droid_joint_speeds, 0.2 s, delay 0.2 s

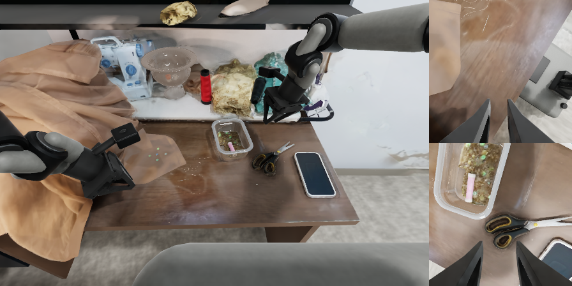R joints -85 32 -83 -75 108 58 4, 517 -104 151, 11 25 -96, 45 -88 -17, 33. L joints -88 92 -104 -122 48 22 -34, 326 246 126, 21 -44 -88, -83 -56 8, 17. Torso joints 579. Base. Camera 62 58 527, 69 -1 -72, 0 -100 1

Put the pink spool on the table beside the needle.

[0.17, -0.38, -0.07, 0.30, 0.02, -0.23, 0.04, 0.64, 0.00, -0.01, 0.00, 0.00, 0.00, -0.02, -0.01, 0.81, 0.000, 0.000, 0.000, 0.00]
